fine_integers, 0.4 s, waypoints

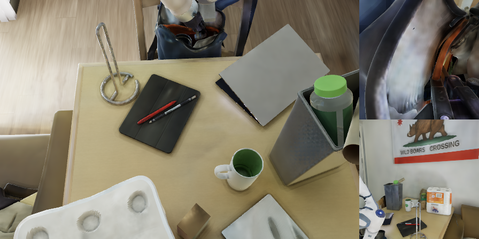R 380 94 -19, -22 44 -87, 97 14 -18, 6. Camera 1281 112 974, -45 -6 -89, -14 99 0
38000,9402,-1935,-17825,-19550,-2490,597

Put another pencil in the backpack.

38408,9412,-5261,-17694,-19724,-2723,7
